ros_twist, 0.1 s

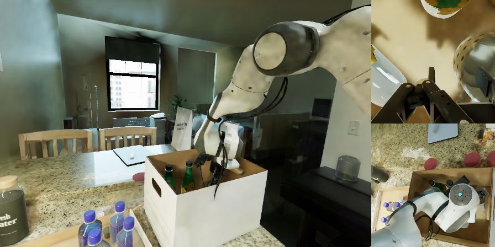R 588 -8 75, 11 12 -99, 70 -71 -1, 57. Camera -7 479 549, 86 -48 -19, -48 -87 4

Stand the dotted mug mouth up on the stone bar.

twist: {linear: {x: -0.001, y: -0.003, z: 0.004}, angular: {x: 0.00, y: 0.00, z: 0.00}}
gripper: {position: 0.056}
